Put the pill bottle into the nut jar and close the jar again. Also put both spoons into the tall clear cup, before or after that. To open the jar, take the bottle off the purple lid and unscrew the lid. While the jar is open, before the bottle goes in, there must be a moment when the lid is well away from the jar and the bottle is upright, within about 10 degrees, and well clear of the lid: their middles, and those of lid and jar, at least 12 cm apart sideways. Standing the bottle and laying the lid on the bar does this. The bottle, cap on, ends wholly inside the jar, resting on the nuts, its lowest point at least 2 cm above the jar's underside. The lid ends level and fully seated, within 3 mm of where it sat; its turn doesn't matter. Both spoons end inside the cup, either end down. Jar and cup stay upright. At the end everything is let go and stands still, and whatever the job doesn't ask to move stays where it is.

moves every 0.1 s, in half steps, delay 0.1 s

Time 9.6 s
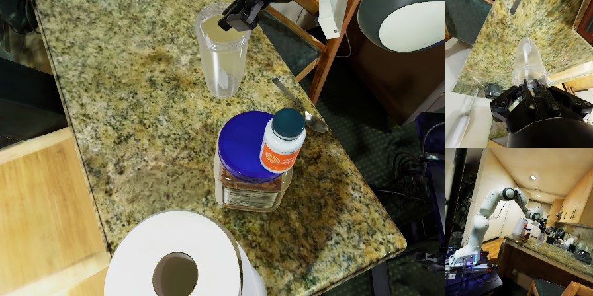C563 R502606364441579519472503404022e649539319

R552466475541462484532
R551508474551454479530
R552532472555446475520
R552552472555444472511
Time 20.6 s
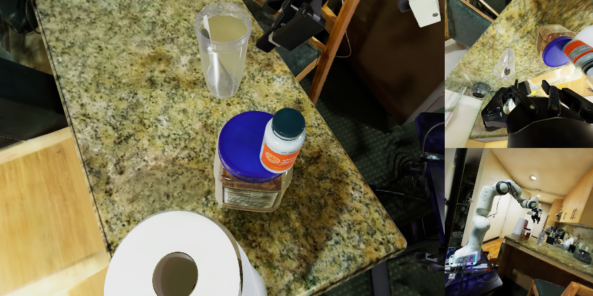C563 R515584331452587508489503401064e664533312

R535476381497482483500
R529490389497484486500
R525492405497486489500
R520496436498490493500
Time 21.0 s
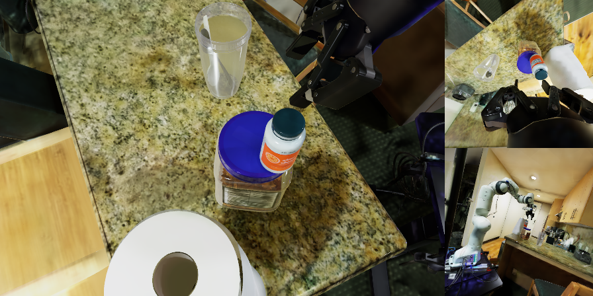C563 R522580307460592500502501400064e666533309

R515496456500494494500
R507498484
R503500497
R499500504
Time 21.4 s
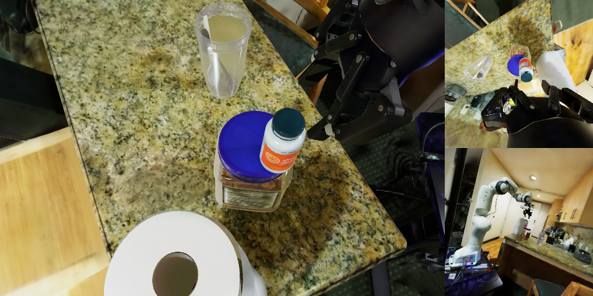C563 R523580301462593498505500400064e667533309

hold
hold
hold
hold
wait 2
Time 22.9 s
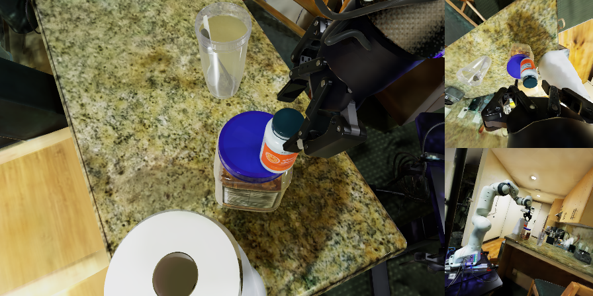C563 R519590302463593499504501400063e662534309

R503498500499500501460
R503500500500500500460
R501500499500500500460
R501500499500500500462
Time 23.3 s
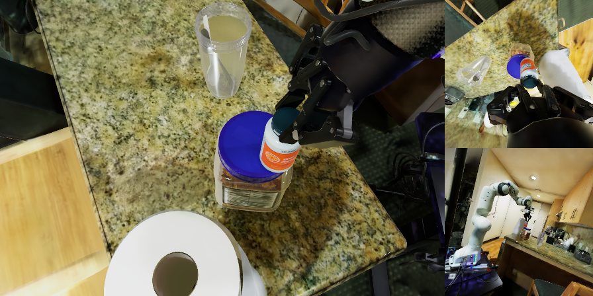C563 R519590302463593499504500400038e663534309

R501500499500500500462
R504492499500500500462
R506486497
R532478481500496500490
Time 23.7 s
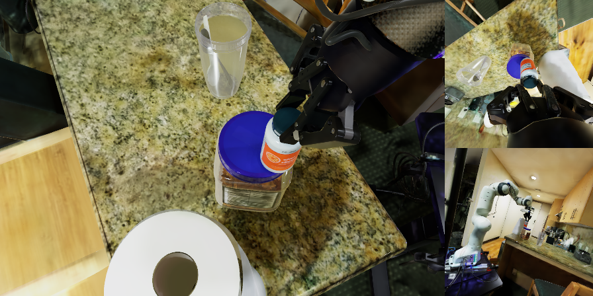C563 R519589302463593499504500400038e664533309

R555476467500494500490
R586496460500492500490
R597518466500494500490
R590552482499494501490
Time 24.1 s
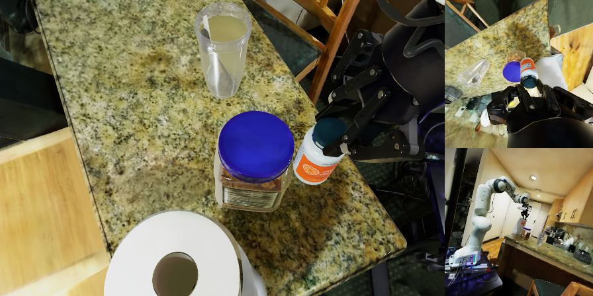C563 R535588295464593497509501400038e677532308

R576566493
R540594494499496501490
R511608486
R484616476499496501490
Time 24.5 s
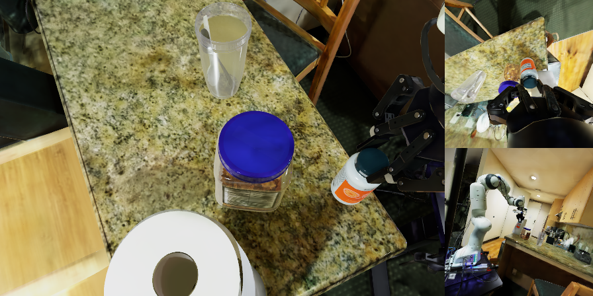C563 R546606292464593496512500401038e686531307

R474612478
R474592481500496503490
R480578486
R490552493
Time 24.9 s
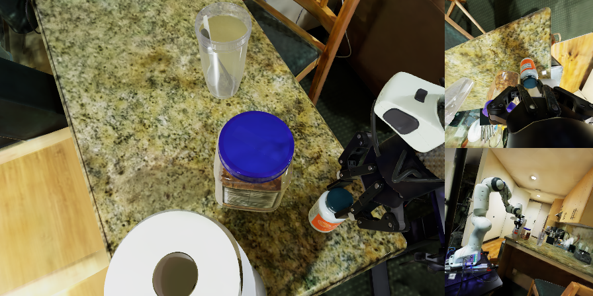C563 R542628288463593495515500401038e677531307

R496536496
R499518499
R497512500
R497506500
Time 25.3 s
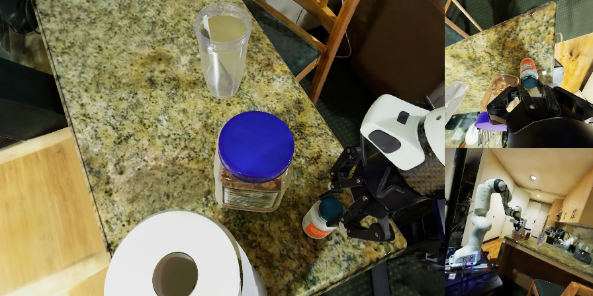C563 R542633288462593495515500401038e674532307

R497506500
R497506500
R499506501
R499506501
R499506501
R500506500
R500506500
R500504500501500499522
R500504500500500500522
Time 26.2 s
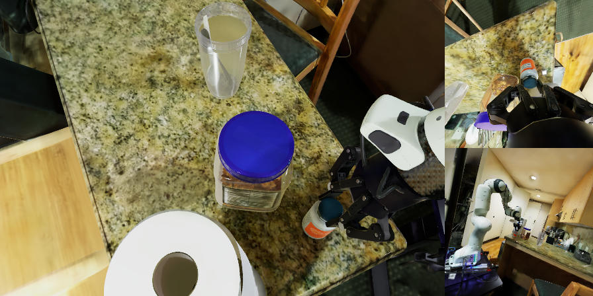C563 R542633288462592495515501401038e674532307

R499488501499502499522
R496470501499504499515
R490436507494516492526
R487416510491530486520
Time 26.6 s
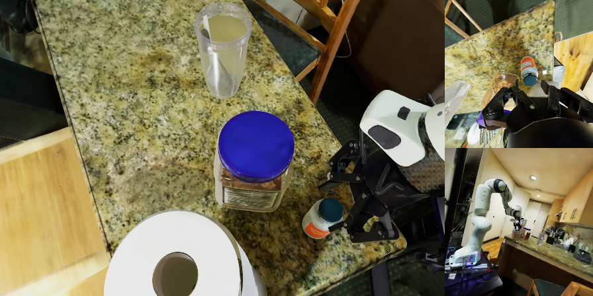C563 R541628288464593495508498400062e673532307

R472398520487550479518
R464398523484566473508
R440428536487572471500
R426454545490576470500
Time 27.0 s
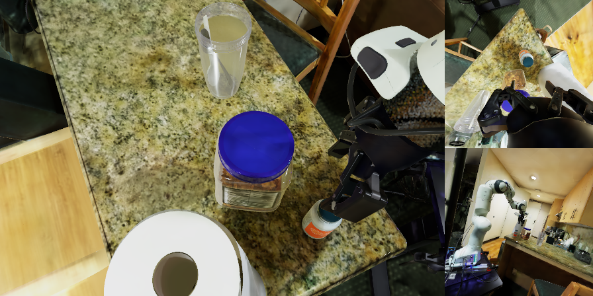C563 R533608294479598497461489409081e664534308

R415490554493572473500
R415504554495568476500
R429516545498554482500
R443518533501540484500
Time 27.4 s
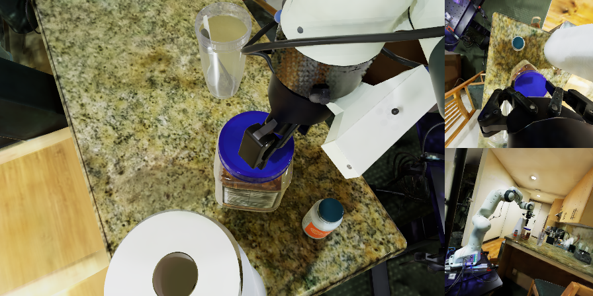C563 R516611306496600499420496440080e641543311

R471512516501524490500
R486508506501510496500
hold
R501496501
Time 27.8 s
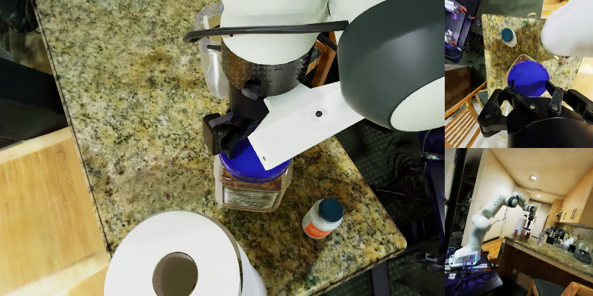C563 R511614308500600500414500450080e631550312

R501494501
R503494500
R503496500
R503496500
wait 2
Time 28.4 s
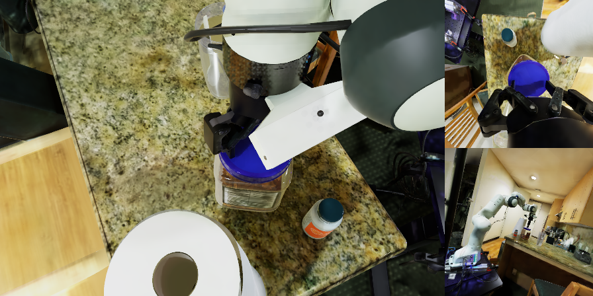C563 R512614309500600500413500450080e631550311

hold
R503504500
R504514501
R504520501
R501516501
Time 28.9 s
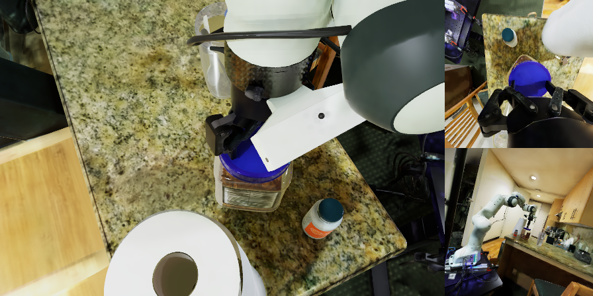C563 R512615309500600501414500450081e632549311

R501508501500454500500
R501506501499406499500
R500506503499396499500
R499504501499396499500
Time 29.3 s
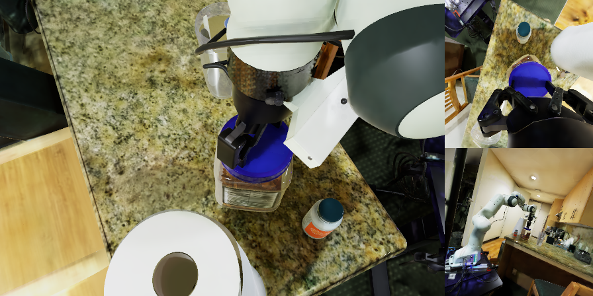C563 R513615309500600500453500412081e632549312

R497506500500396500500
R499506501499396499500
R499504501499396499500
R499504501499396499500
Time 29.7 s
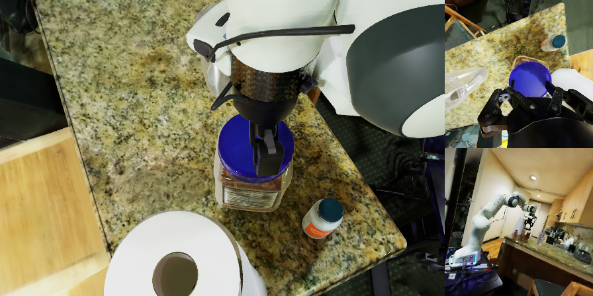C563 R513615308500600500532500405081e632549314

R500504500500442500500
R500504500500488500500
R500504500
R499506499
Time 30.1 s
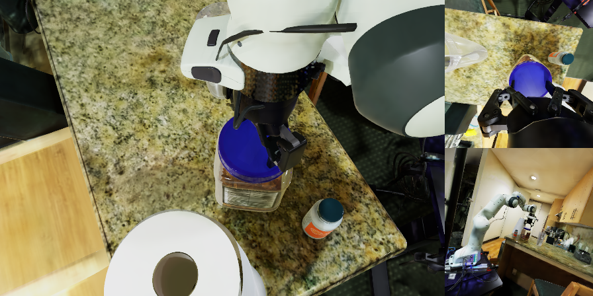C563 R513615308500600500555501417081e632549315

R500500500
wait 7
R500492500
R500482500
R503466508487510504460
R506458514478520509460
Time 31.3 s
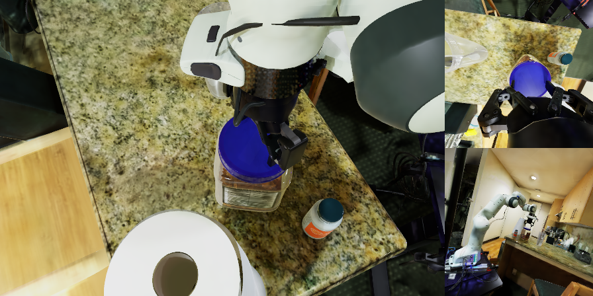C563 R513612308499600497552498415078e634548316

R513462529465528510460
R516474527458534512465
R516484529451538511475
R516488532449538509484
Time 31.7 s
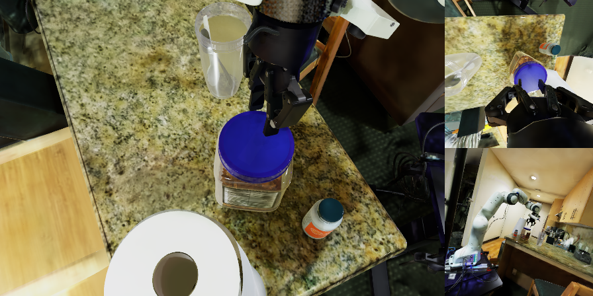C563 R515605315487594469530474408038e641543321

R516498529445536505494
R515508528442536502500
R513520527442534499500
R512524525445530497500
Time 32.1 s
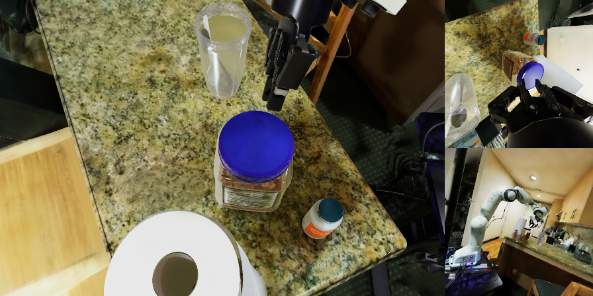C563 R518607322474574438505437423032e647541326

R510526521443526492500
R507526524443524492500
R506524520452518492500
R503520506460512492500
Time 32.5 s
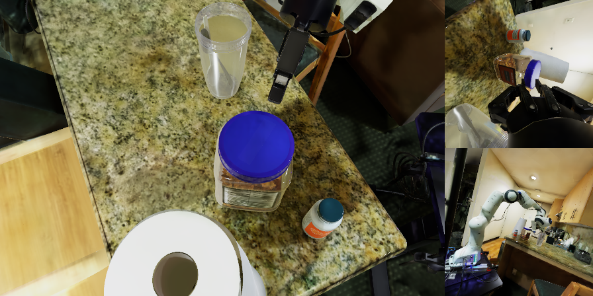C563 R521613327465546418488411455032e646543333

R496508493479506496500
R496506493492504500500
R499498496
hold
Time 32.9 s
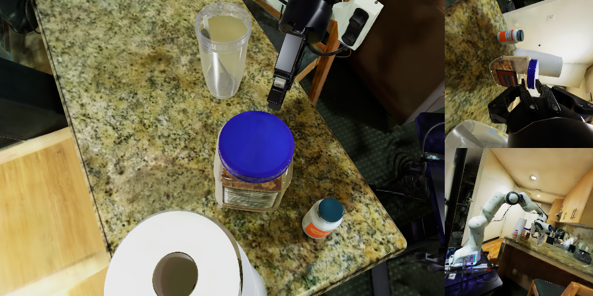C563 R520615326463538415485407465032e644545336

hold
hold
R496502493
R493504482
R490504476
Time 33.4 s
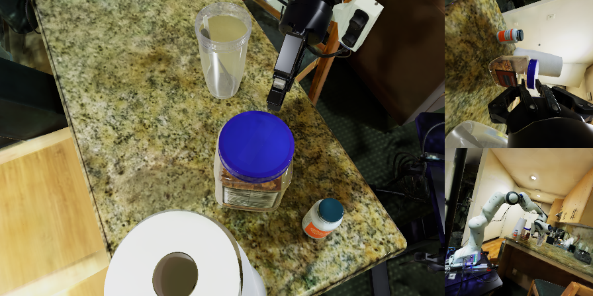C563 R520615325463538415485407465032e644545335

R488504478
R493500485
R494500486
R496500493500500500468
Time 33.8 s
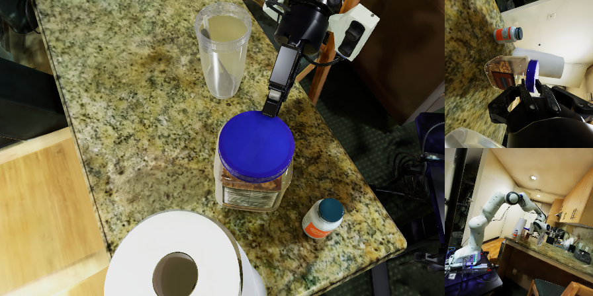C563 R518616320463538415486407465032e644545334

R497500497500500500468
R499500499500500500471
R500500500500500500476
R500500500500500500476
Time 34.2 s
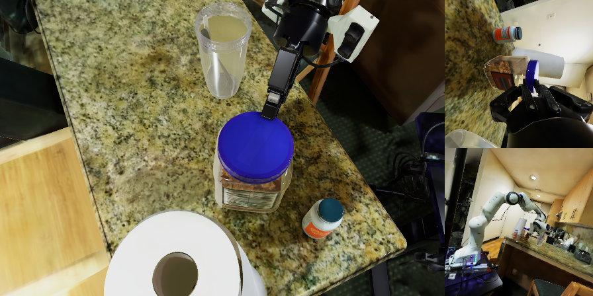C563 R518616320463538415486407465024e644545334

R500500500500500500476
R500494500
R500486500
R500474500
R501466501
R501470501
R503478503
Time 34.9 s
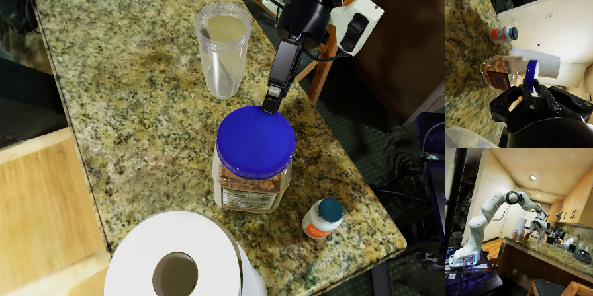C563 R517610320463538415486407465024e645544333

R501490501
R504496501
R504500501
hold
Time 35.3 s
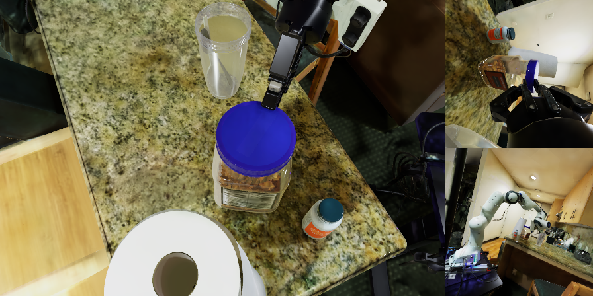C563 R517609320463538415486407465024e646543332

hold
R516498510500502500490
R526498517500504500490
R557496539500510500490
R577496553500514500490
R593494559500516500490
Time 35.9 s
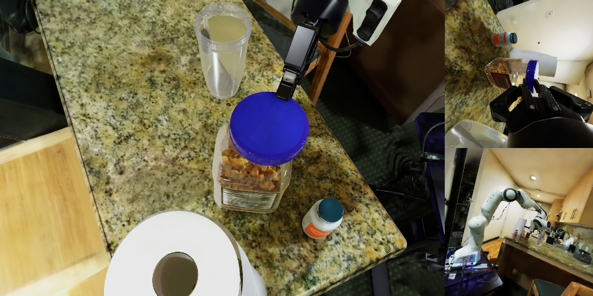C563 R528608328458538418482408466024e653540330

R589494555500516500490
R581512545500514503490
R578528540500514503490
R558560526499512501490
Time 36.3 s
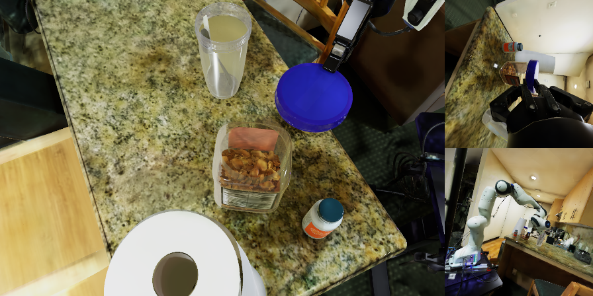C563 R546610339449538423479408468024e664535325

R541578515500512500490
R527596507500510500490
R524596510500510503490
R524600512500512503490
